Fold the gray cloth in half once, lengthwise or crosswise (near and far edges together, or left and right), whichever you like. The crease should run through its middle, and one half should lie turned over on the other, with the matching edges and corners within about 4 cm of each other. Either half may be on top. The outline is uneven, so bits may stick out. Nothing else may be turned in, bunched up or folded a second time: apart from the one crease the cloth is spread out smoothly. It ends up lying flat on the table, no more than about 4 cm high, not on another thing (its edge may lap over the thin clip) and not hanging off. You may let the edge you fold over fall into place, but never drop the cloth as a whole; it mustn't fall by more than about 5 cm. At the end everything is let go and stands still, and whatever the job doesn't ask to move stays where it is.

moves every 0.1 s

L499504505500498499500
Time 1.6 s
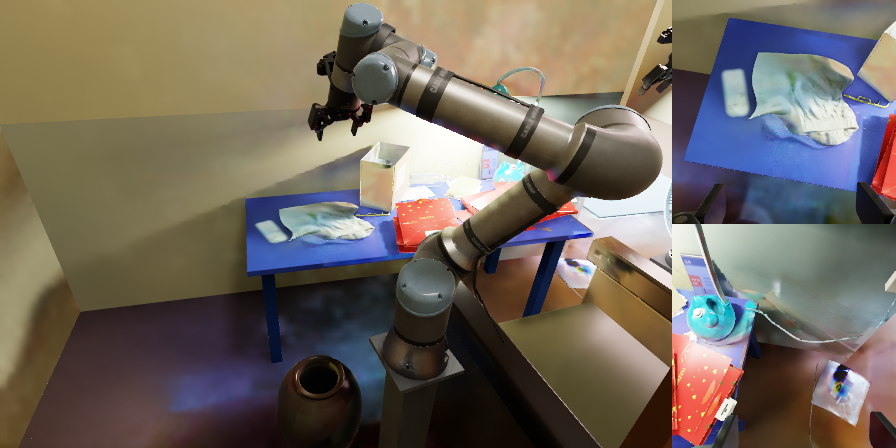C532 R750591591482588544593500537088 L500595499485589543593499536087

L499508510499496499500
L496519524498490497494
L495530536496485495494
L492544553495477492488
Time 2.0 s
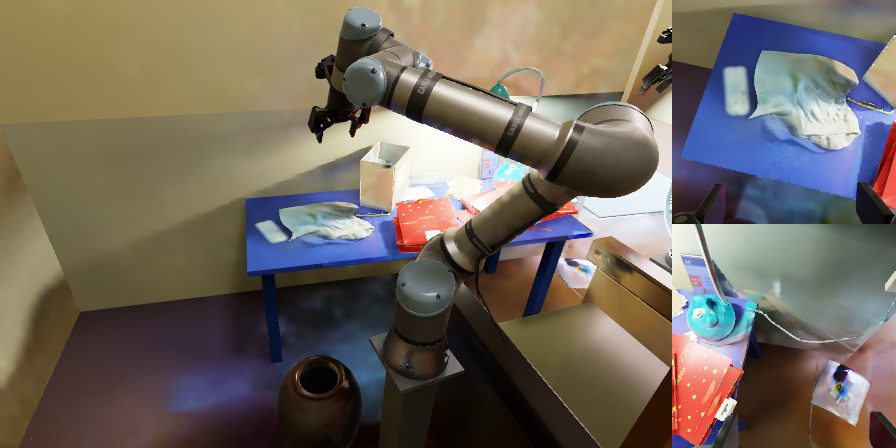C532 R750591591482588544593500537088 L499599503484590540591497542085

L491554566493472490488
L490562576492467489486
L490567583492465488488
L489569586492464488486
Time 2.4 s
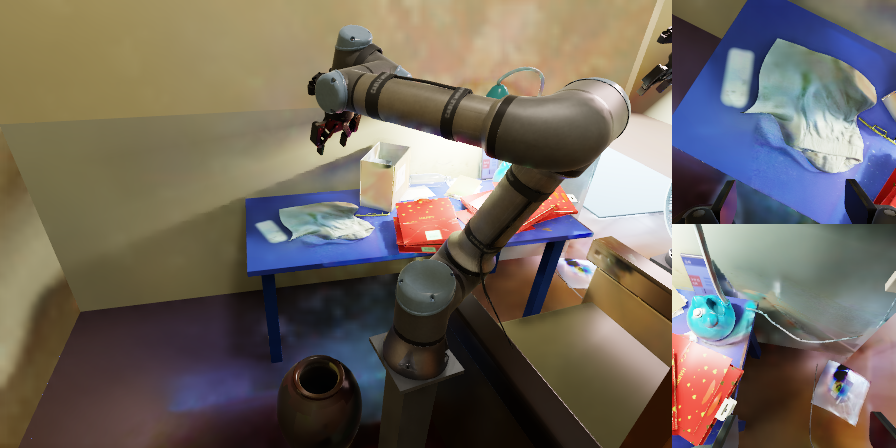C532 R750591591482588544593500537088 L496613520484594530576493564073

L489570588492463488488
L489571588491463488486
L489572588491463488488
L489572588491463488486
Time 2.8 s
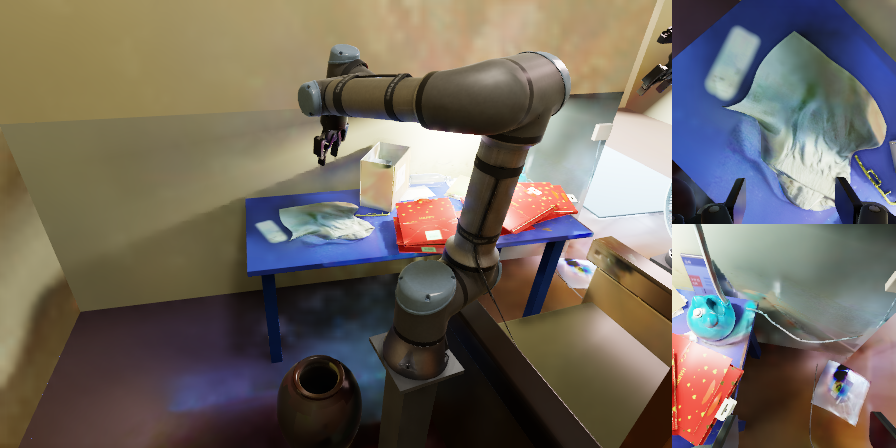C532 R750591591482588544593500537088 L493629541486597518552491585061

L489572588491463488488
L490572587491462488486
L490572587491462488488
L491567580492465489487
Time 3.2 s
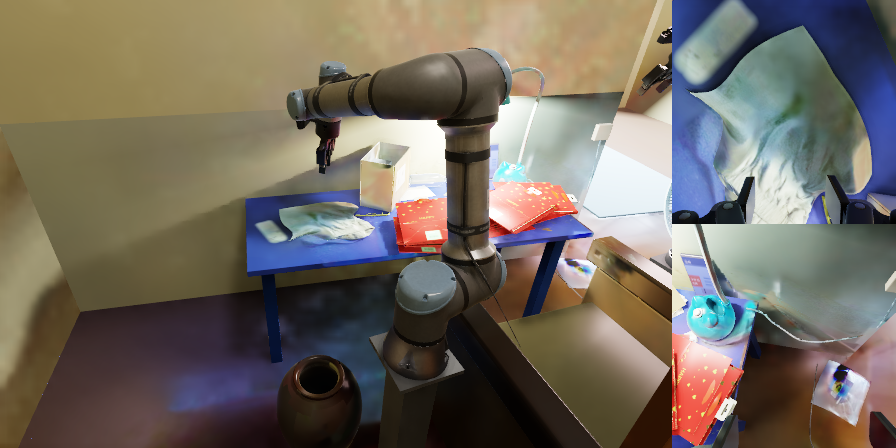C532 R750591591482588544593500537088 L491646562492599508523494597050

L491562574492468490489
L494549558494475492492
L495538544495481494494
L497525528497488496500
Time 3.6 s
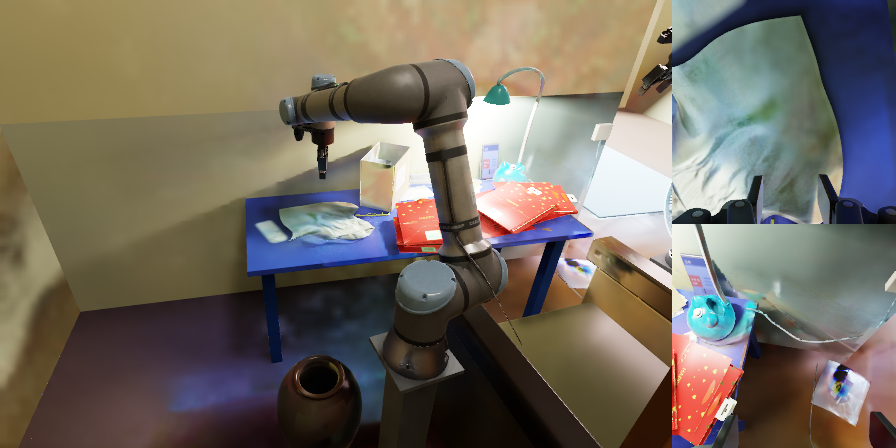C532 R750591591482588544593500537088 L489659577498600501500499600041

L499515517498493498500
L500508509499497499500
L500504505
L500502502
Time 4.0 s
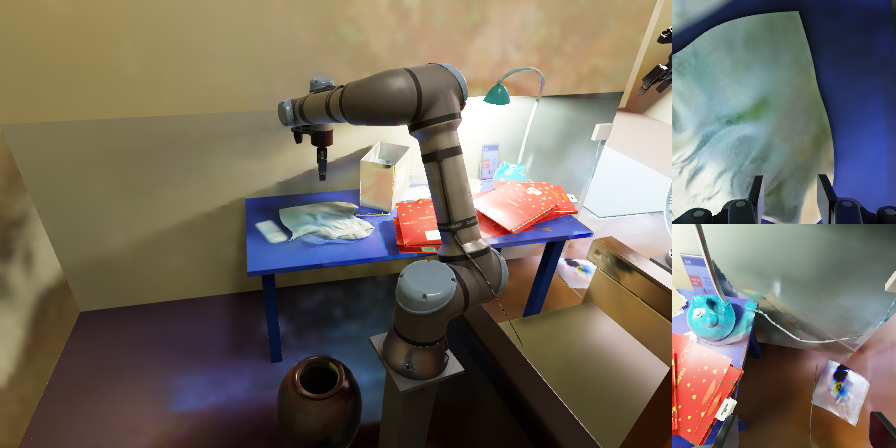C532 R750591591482588544593500537088 L489661580500600500496500600040

hold
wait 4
L503505505
L506510510
L513526523
